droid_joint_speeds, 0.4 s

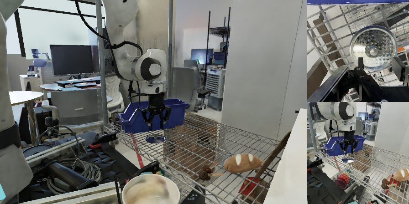R joints 15 35 -1 -120 -2 154 123, 552 132 24, -2 -3 -100, 96 -29 -1, 50. Camera 73 -496 352, 57 78 -25, 80 -59 0

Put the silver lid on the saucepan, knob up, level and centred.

[0.03, 0.00, -0.03, 0.01, 0.06, -0.01, -0.05, 0.44]
